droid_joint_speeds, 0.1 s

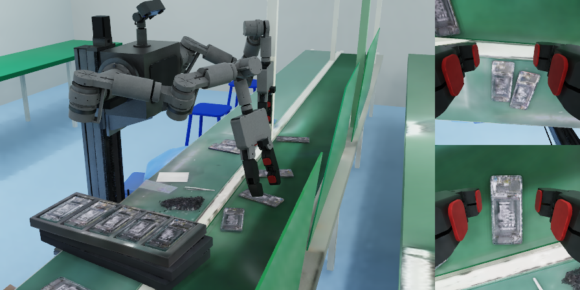R joints -15 116 -166 39 -133 89 78, 531 -72 45, 30 -10 -95, -29 -96 1, 106. L joints -148 -61 126 -112 -71 133 -66, 387 442 120, 2 1 -100, 3 -100 -1, 106. Camera 943 -1739 836, -32 88 -34, 94 34 0

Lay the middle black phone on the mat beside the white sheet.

[-0.11, -0.05, 0.04, 0.13, -0.11, 0.04, 0.03, 0.00, 0.00, 0.00, 0.00, 0.00, 0.00, 0.00, 0.00, 0.00]
